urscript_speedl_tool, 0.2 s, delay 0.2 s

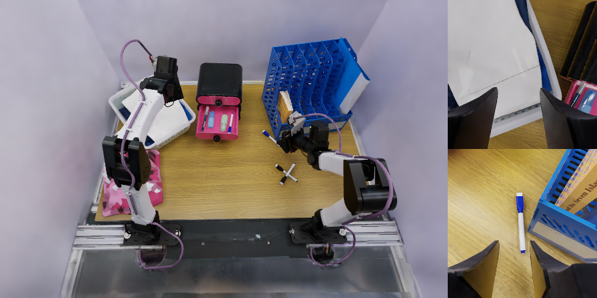R 242 880 543, -56 44 71, 78 -2 63, 37. L -217 746 656, -20 70 69, 95 -2 30, 52. Camera 962, 0 87 49, 100 0 0

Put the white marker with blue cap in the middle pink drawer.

speedl(in_tool([-0.024, 0.018, 0.003, 0.02, 0.00, 0.02]), a=5) # right
rq_move(145) # right
speedl(in_tool([0.000, 0.000, 0.000, 0.00, 0.00, 0.00]), a=5) # left
rq_move(97) # left
